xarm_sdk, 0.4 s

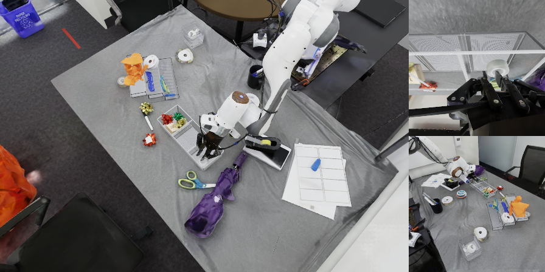R 819 81 39, 56 -4 -83, 7 100 -1, 27. Camera 1107 418 1129, -30 -33 -89, -74 67 0
arm.set_servo_cartesian([819.0, 80.7, 38.9, -179.6, 34.1, 176.4])
arm.set_gripper_position(260)

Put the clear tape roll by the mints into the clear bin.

arm.set_servo_cartesian([823.3, 79.5, 30.0, -180.2, 34.5, 175.5])
arm.set_gripper_position(265)
